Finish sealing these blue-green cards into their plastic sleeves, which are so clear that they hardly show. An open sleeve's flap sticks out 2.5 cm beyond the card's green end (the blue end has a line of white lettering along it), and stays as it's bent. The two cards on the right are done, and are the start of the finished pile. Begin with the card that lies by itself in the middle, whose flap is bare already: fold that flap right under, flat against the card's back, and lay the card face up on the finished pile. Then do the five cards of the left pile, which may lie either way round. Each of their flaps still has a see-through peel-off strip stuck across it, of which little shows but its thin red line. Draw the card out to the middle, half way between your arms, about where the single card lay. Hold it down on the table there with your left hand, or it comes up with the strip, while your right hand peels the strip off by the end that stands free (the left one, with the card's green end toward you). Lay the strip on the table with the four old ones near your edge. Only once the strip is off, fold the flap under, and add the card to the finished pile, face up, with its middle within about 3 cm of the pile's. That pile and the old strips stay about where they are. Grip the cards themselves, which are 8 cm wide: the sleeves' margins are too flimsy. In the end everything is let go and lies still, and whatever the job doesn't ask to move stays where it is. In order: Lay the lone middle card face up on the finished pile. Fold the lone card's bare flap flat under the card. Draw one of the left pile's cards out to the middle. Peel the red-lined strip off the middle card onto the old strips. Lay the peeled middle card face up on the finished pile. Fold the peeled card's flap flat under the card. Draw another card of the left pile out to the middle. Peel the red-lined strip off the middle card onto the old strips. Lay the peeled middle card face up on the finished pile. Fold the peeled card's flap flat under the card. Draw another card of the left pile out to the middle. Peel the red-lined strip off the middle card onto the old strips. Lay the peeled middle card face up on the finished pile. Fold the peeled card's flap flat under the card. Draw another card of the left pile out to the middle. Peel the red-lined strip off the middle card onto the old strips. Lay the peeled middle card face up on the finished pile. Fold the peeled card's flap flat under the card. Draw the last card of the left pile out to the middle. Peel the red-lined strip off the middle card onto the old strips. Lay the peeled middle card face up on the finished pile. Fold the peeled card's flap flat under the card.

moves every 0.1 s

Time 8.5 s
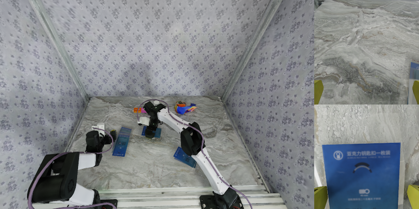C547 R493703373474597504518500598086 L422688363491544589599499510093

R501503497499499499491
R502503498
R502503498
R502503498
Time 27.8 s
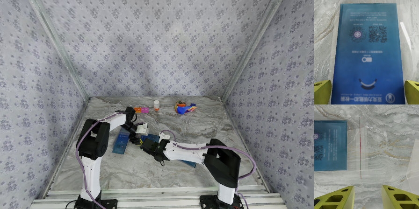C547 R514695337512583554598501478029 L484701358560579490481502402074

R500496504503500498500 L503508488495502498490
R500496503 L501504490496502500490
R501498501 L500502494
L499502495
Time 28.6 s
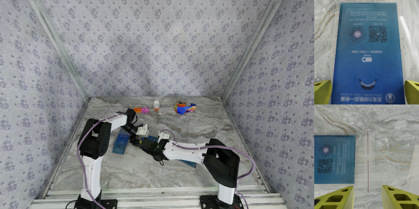C547 R513694338512581557597501477029 L485702356562577486478500402074

R502501498 L498501499
R501501498 L498501500
L498502501
L498502501
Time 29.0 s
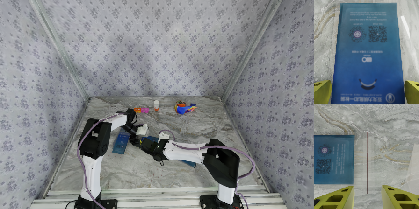C547 R514694338513581557597500478029 L485702355562577485478499402074

L498502501
L498502501
L498502501
R500503500 L498502501
R500506499 L498502501
R500513498499501500500 L498502501
R500519497 L498502501
R499522497500502501500 L499502501
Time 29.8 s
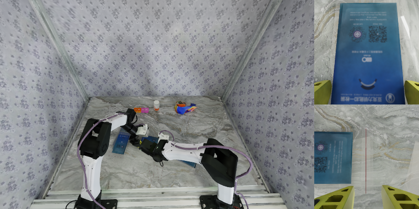C547 R514696338514582556598498478029 L485702355562577485478499402074

R499521498 L499501501
R498518500501502503500
R497514501502502504500
R497511502502502504500
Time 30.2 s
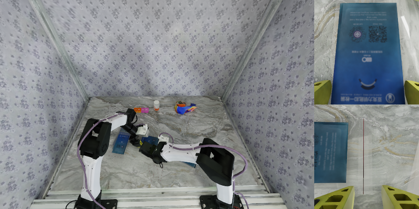C547 R514701337516582555597496478029 L485702355562577485478498402074

R498509501502502503500
R498507502501502503500
R499506501501501503500
R499505502502501503500
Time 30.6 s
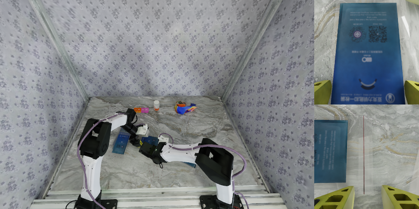C547 R514702337516582555597497477029 L485702355562577485479498402074

R499505502502501503500
R499503501501501503500
R499503501
R500502499
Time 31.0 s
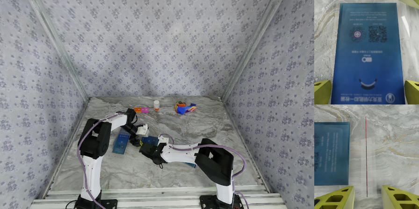C547 R514702337514581557597499477029 L485702355562577485479498402074

R501502498
R502502498
R502502498
R502502498
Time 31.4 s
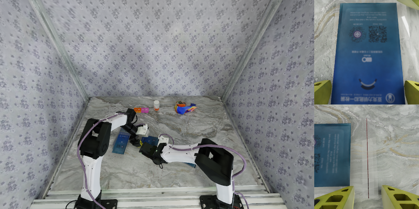C547 R513702338514581557597500476029 L485702355562577485479498402074

R501502498
R501502497
R500502497
R500502497498500500471
R501502497498500500471
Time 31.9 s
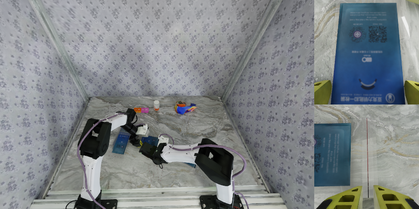C547 R513702338513581557597501476010 L485702355561577485479498402074

R501502497498500499489
R501502498499500499491
R501501498499500500491
R501501498499500500491
R501502498
R501502498
R501502498
R501501498
R501501499
R502501499
R502501499
hold
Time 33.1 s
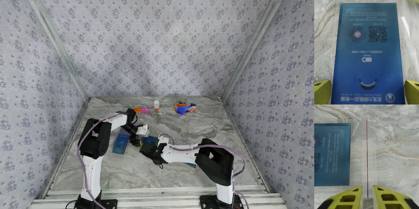C547 R513702338513581557597501477009 L485702355561578485479498402074

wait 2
R501501499
R501501499
hold
R501498500
R502495501
R502488505501500499491
R503480509502500498491
R504468516504500498491
R506457524506500498491
R508446532510500497491
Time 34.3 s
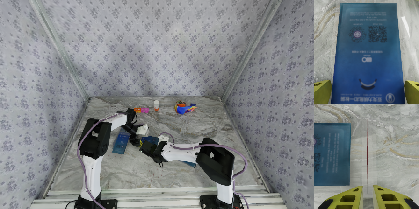C547 R514701338513583555597500477009 L485702355561578485479498402074

R510436541514500497491
R508433540515500496491
R506432534515499496491
R497438515512495496491
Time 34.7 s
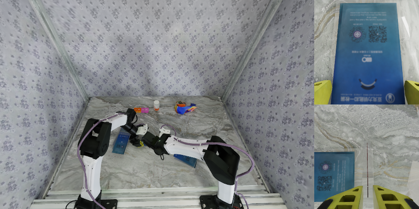C547 R515692344514581557597500477010 L485702355561577485479498402074

R488443500509491498491
R474450477503486501491
R461456459499482503491
R451463444494479504491
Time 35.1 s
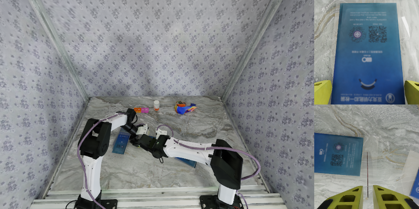C547 R509685334509584554599496490010 L485702355561577485479498402074

R450468438491479505491
R453471441490481504491 L499499500
R457475444490483503491 L499498500
R465484458492487502491 L499496500
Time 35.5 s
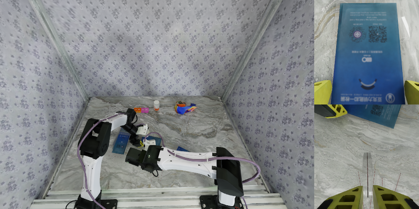C547 R496681313496591541599499512010 L485702355561577485479498402074

R472495469494489501491 L499495500
R483507483498494500491 L499495500
R487512492501496502491 L499495500
R489518492504498503491 L499495500501500500514
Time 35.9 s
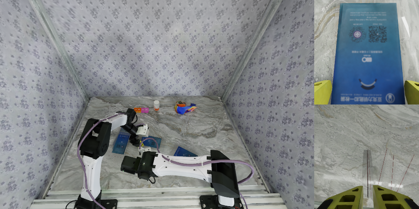C547 R494686305498595533598496518010 L485702355561578485479498402075

R490527489505499504491 L499495500501500500505
R485527487506499507491 L499495500501500500517
R481525487507499509491 L499495500501500500510
R478517494507500510491 L500495499501500499508
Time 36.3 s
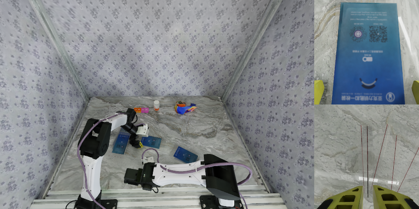C547 R498696298501595531598492520010 L485702356561578485479498402091

R476510499507500510491 L500495499
R475502505507500510491 L500495499
R477497508507500509491 L500496499
R478494508507499508491 L501496498
